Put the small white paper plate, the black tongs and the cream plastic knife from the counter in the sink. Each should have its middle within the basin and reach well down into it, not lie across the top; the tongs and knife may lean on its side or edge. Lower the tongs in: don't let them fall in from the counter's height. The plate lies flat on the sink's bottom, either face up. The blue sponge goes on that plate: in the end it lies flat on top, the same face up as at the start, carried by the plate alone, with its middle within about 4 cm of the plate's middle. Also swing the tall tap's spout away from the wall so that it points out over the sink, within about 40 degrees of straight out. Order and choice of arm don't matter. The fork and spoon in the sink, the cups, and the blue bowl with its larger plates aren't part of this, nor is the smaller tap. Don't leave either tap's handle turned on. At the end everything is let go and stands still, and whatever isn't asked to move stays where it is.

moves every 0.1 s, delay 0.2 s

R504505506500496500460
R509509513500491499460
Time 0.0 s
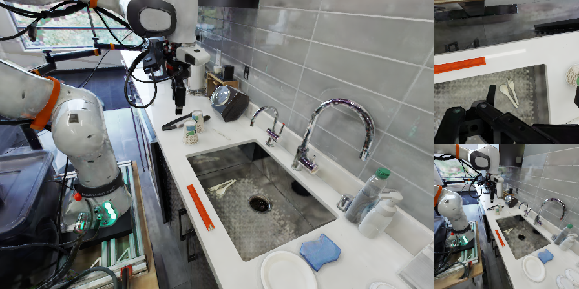C535 R469585415489599509473488596089e371506352

R516516523500484499460
R521522531500479498460
R519519528500482499461
R522520530500481499470
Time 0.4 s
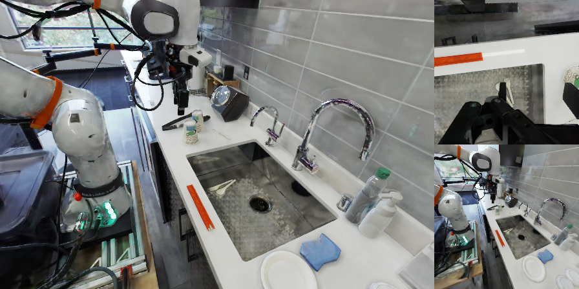C535 R470587419489599509465488593063e374504353

R525520532500479499479
R522515528500482499488
R523517530499480499500
R526519532499478498500
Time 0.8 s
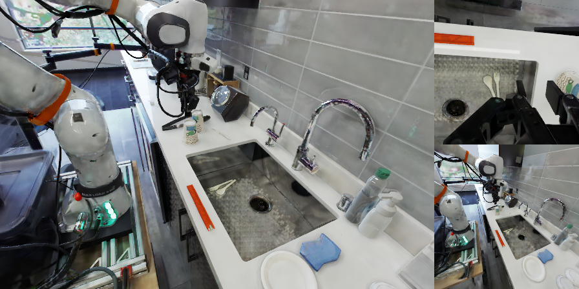C535 R475594427489599507449488585030e385498356

R523516528500481498500
R524519530500480498500
R526520532500479498500
R522516528500482498500
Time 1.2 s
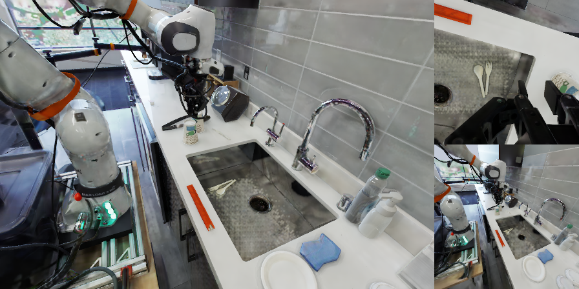C535 R480599435489599505434489574028e397494362

R524518531500480498500
R526520533500478498500
R523517529500481498500
R524519531500481498500
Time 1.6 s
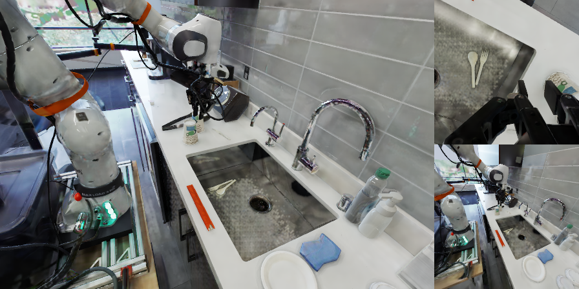C535 R486605442490599504421489560028e407491369

R526521534500479498500
R523517529500482498500
R524519532500480498500
R526521534500478498500
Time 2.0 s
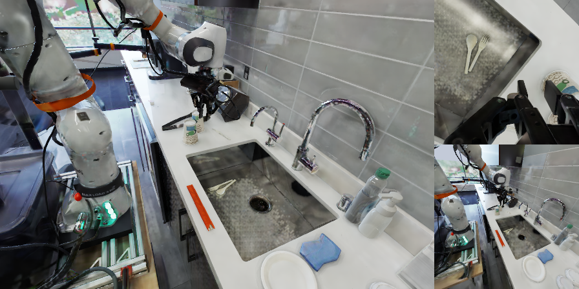C535 R491611450491600502411491545028e417491377

R523517530500481498500
R525520532501480498500
R527521535501479497500
R523517530501482498500
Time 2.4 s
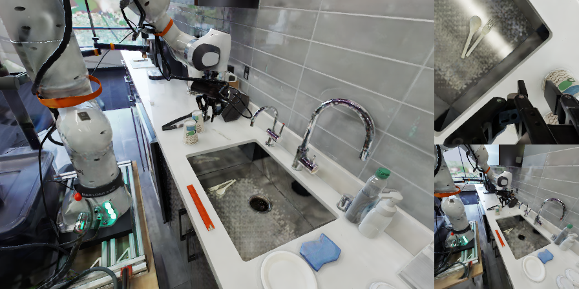C535 R496617458491600501404492527028e426493384

R524519532501480498500
R526521535501478498500
R524517530501481497500
R524520533501481497500
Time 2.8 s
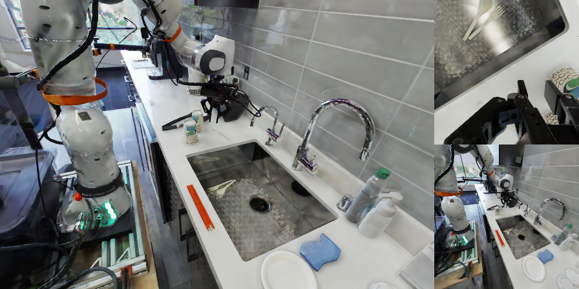C535 R501622466493600500401493509028e434496391

R525522535501479497500
R522518531501482498500
R523521534501480498500
R524523536501478497500
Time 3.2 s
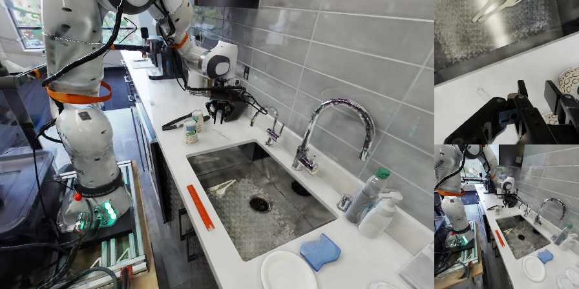C535 R507628474495600499401495490028e442501398

R521519531501481497500
R520522534501480498500
R520525536501479498500
R518520532501482498500
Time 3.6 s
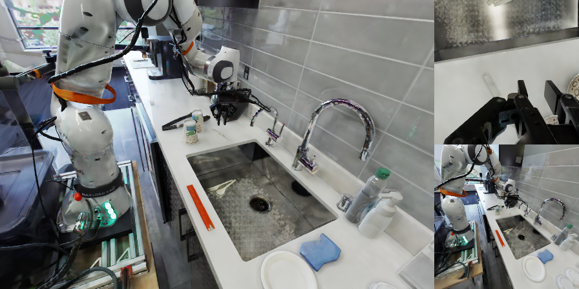C535 R511634482496600498404496472028e449506405

R515524534501481498500
R512525534502481497500
R510524532502482497500
R508524528502485498500
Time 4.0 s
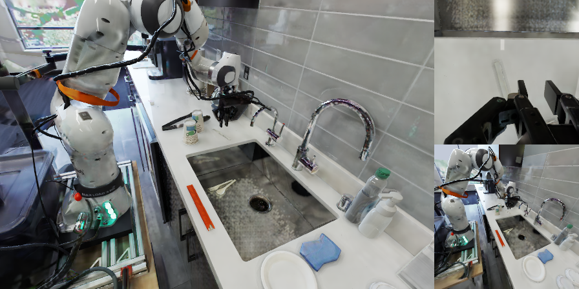C535 R514641490497600498411497455028e454513410

R508522523501488498500
R508518518501490498500
R507515516501492498500
R506511514501493498500
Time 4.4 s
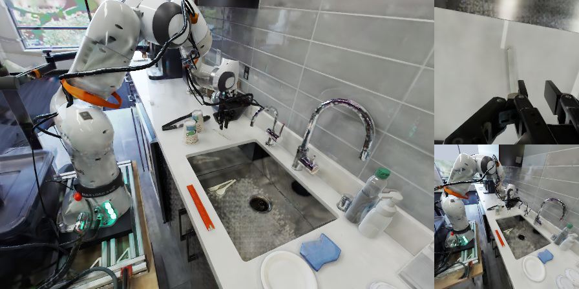C535 R514649497499600498418498443028e458519415

R506509512501494498500
R506507511501494498500
R505507511502494498500
R505507511502495498500
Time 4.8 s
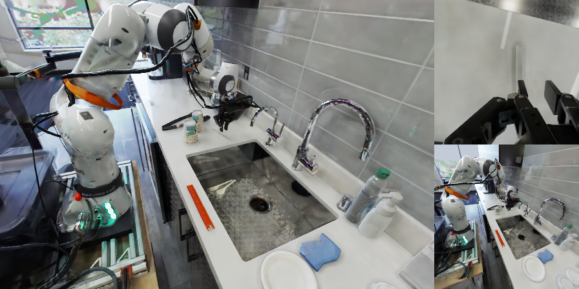C535 R515653499499600498421498439028e459522417

R505506509501495499500
R505504508501496499500
R505501507501497499500
R504500505
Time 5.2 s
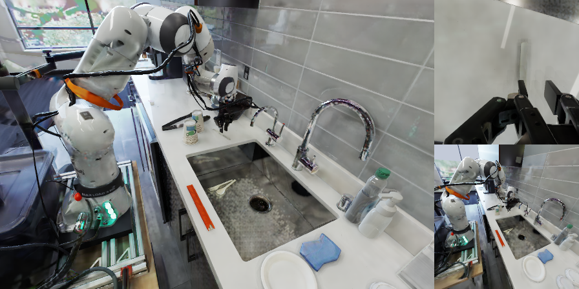C535 R515655501499600499423499436028e460524418

R504499505
R504498504
R503499504
R502500503
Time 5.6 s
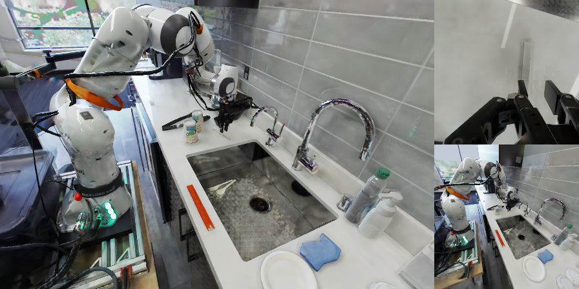C535 R515655501500600499424499435028e461525419

R501500502
hold
hold
hold
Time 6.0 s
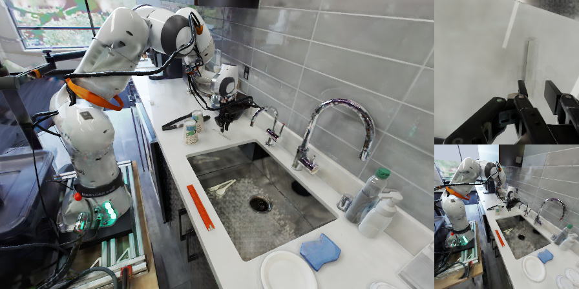C535 R516655502500600499424500434028e461525419

hold
R499503501
R498505502
R498506502500499500500
R498508503
R498508503
R499507503500499500500
R499508503
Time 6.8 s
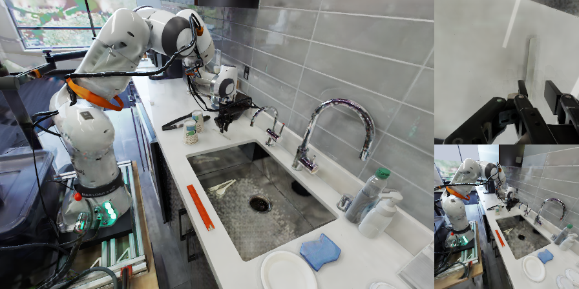C535 R515657503500600500425500434028e461526420

R499508503
R500506502
R500507501
R501507501
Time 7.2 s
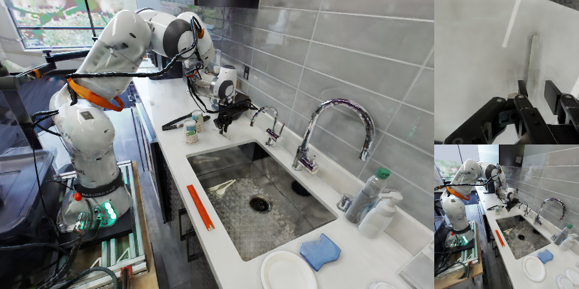C535 R515659504500600500426500433028e461527421

R501508500
R501509500
R501510500
R501510500
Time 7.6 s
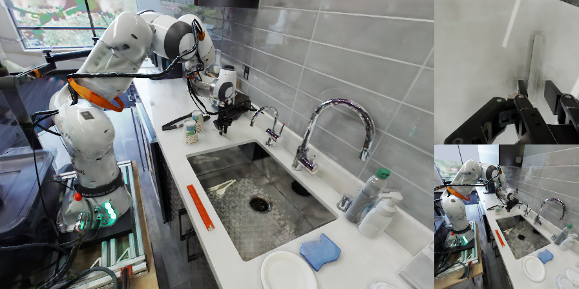C535 R514661504500600500426500433028e462529421

R502509500
R500500500
hold
hold
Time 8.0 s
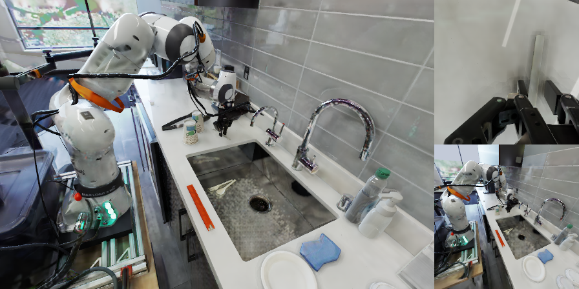C535 R514663504500600500426500433028e462530422

hold
R501500500500500500472
R501500499500500500472
R501500499500500500475
R500501499500500500485
R500500499500500500491
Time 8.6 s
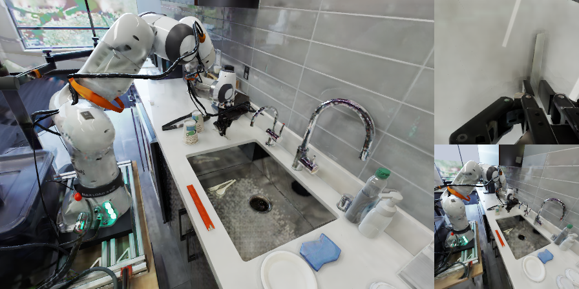C535 R514663504500600500426500433013e462530422

R500500499500500500491
R500500499500500500491
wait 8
R500489496500501500491
R500477493500502500491
R498474479500507500491
R494473465500512500491
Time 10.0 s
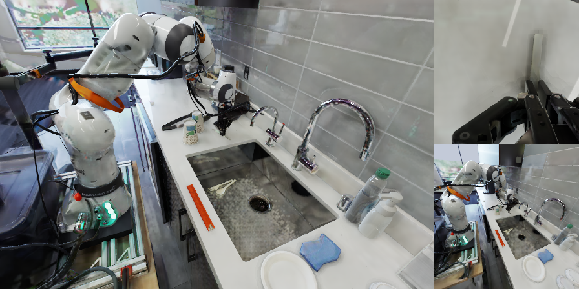C535 R514663504500600500426500433010e462529421

R489476455499515501491
R487479449500517501491
R486481446500518501491
R486482445500519501491
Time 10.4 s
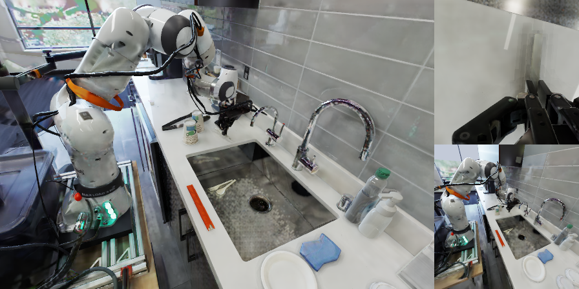C535 R516658497501600500420501439010e461524417

R489484444501521501491
R491485445501522501491
R493487452501520501491
R496488453501521501491
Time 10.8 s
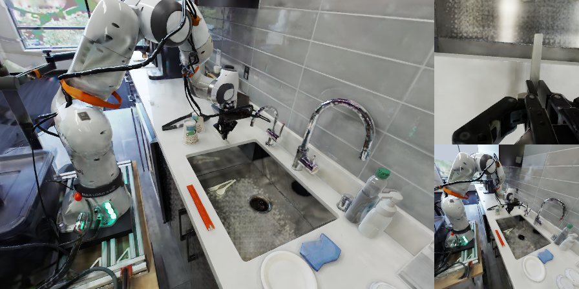C535 R516656482501600499411500454010e458517411

R499489454501523501491
R499490461501520501491
R502492461501521501491
R504493460501522501491
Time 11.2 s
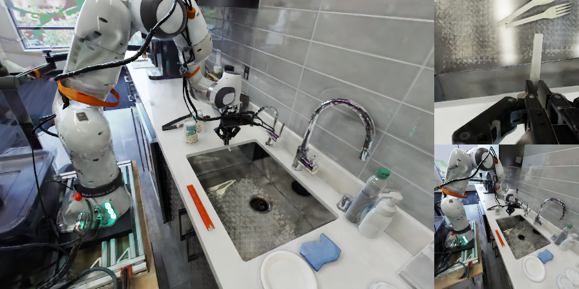C535 R518655468501600499404500472010e457512406

R503493467501519500491
R505494465501521500491
R506495463502523500491
R503495470502519501491
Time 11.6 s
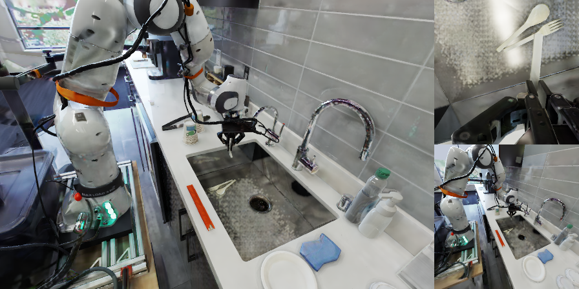C535 R522655457500600498400500490010e456510402

R504498467502521501491
R505502466501524501491
R506509465501527500491
R507516466501528500491
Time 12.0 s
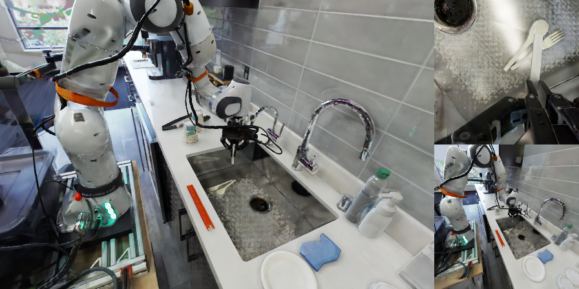C535 R525656446500600499400500510010e457509400

R506526471501528500491
R505535476501528501491
R502529487501521501491
R502534493501520501491
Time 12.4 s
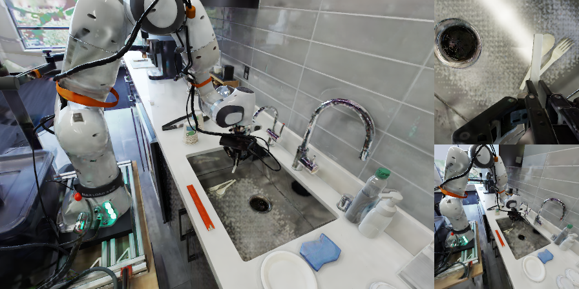C535 R529661435501600499406501535010e459510399

R503537497501521500491
R504535499501519500491
R505541499501519500491
R506545500501520501491
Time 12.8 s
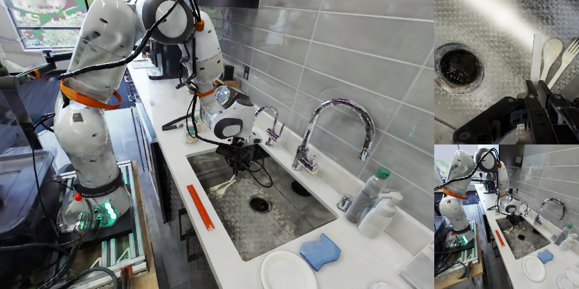C535 R529671431500600499415501552010e465516401

R507545501501520501491
R507546501501520500491
R507544501501518500491
R506538502501515500491
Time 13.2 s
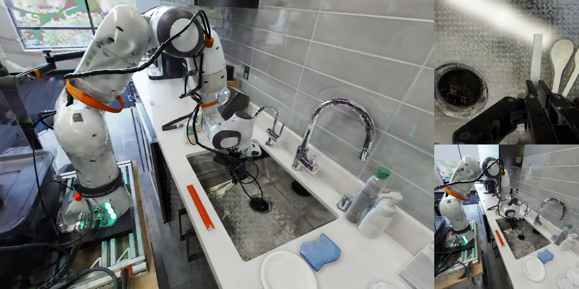C535 R529684429500600499425501566010e471524404

R506533503501513501491
R506527505501511501491
R505522506501509500491
R504515506501507500491
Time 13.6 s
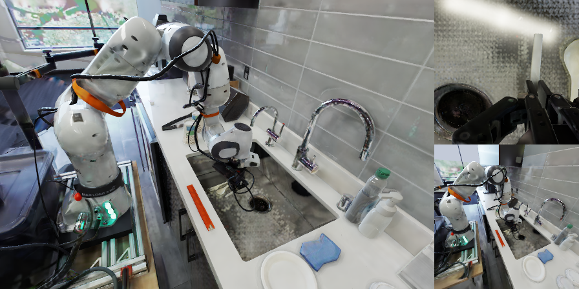C535 R530695427500600499434501575010e476532407

R503513506501505500491
R502511507501504501491
R502511507502504501491
R501511507502504501491
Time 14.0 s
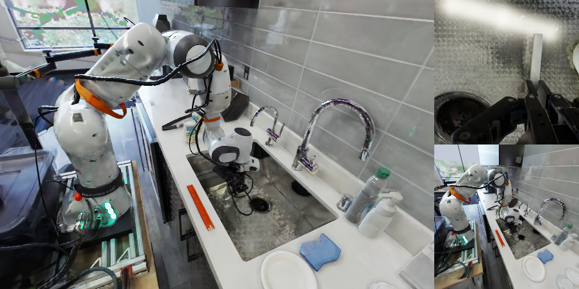C535 R530699427501600498437502578010e478537409

R501512507502504501491
R501512507502504501491
R501509507502503501491
R501506507502503501491
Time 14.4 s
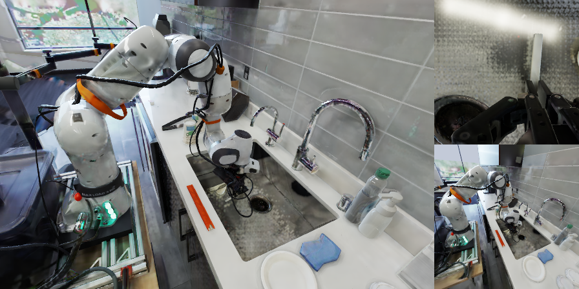C535 R531702427500600498437502578010e479539409

R500504507502503501491
R500502507502503501491
R500501507502503501491
R500501506501503500491
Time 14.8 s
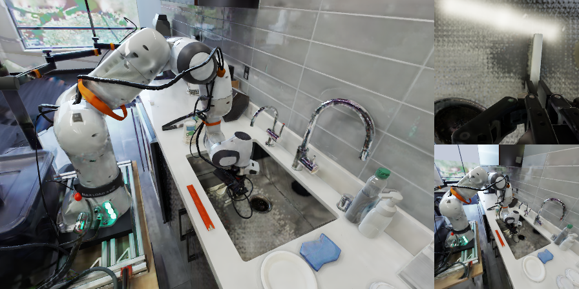C535 R531704427500600498438501578010e479541409

R500501504
R499501502
hold
hold
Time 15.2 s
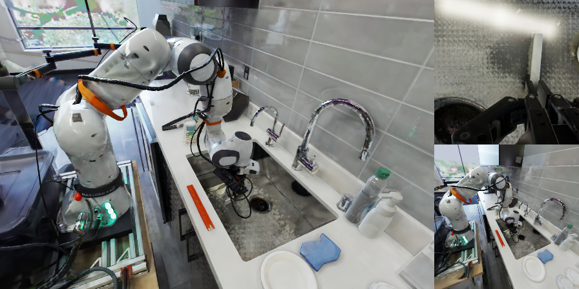C535 R531704429500600500439500580010e479541409

hold
R500499500500500500515
R500499500500500500515
R500499500500500500515
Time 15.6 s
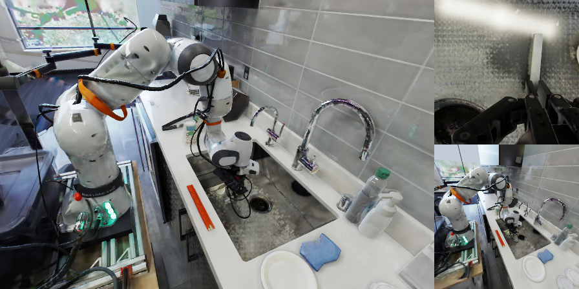C535 R531704429500600500440500580010e480541409

R500500500500499500506
hold
hold
hold
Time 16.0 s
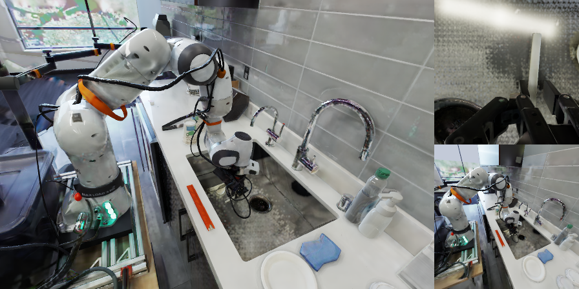C535 R531704429500600500440500580025e479541409

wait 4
R500485499
R500470499
R501453486498500499500
R499441472495501499500
R495444458492502499500
R492451451491503499500
R489460449491503498500
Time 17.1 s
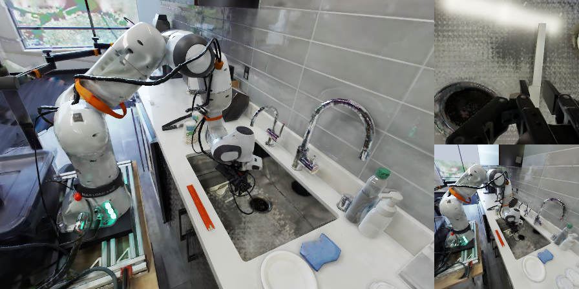C535 R535695427503600499440503580024e476535408

R488472459493503499500
R489475460493503499500
R492474459493504498500
R494472455492504497500
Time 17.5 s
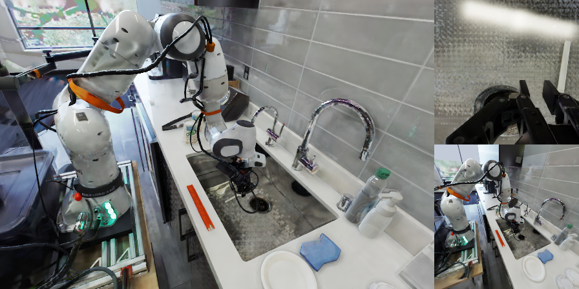C535 R536685414506599491442511581024e471526408

R493475464494504497500
R493474464494504497500
R494473462494504497500
R495472457493504496500
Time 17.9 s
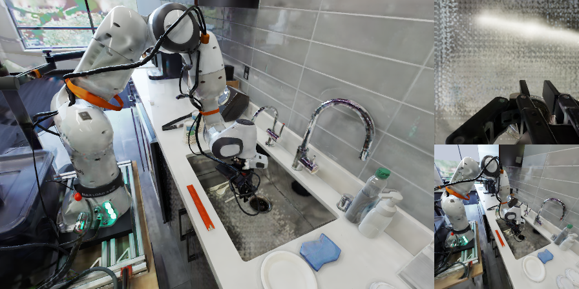C535 R536680402509598484445518581024e467523408

R495476465495503497500
R494476465495503496500
R495475464495503496500
R495473459494504496500
